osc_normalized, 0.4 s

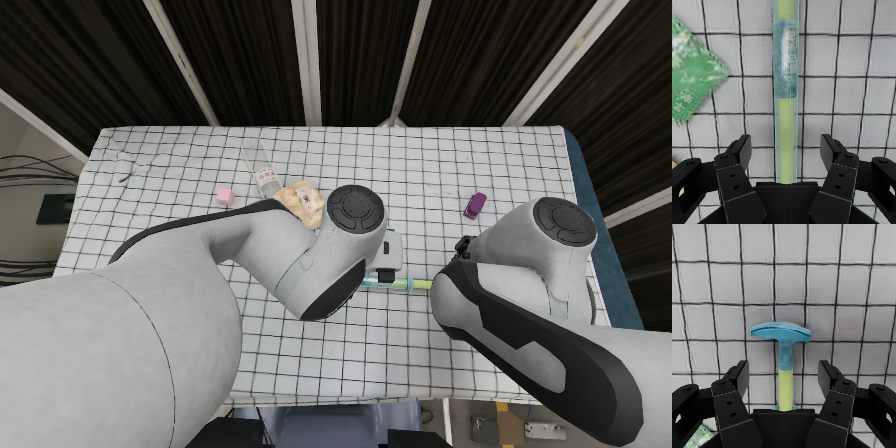R 437 -261 84, 0 0 -100, -100 0 0, 61. L 435 -21 82, -1 0 -100, -100 0 1, 61. Camera 285 -3 729, 37 1 -93, 7 -100 1

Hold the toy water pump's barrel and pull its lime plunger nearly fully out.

[-0.018, 0.014, -0.084, 0.000, 0.000, 0.000, -0.43, -0.010, 0.040, -0.076, 0.011, 0.000, -0.013, -0.44]
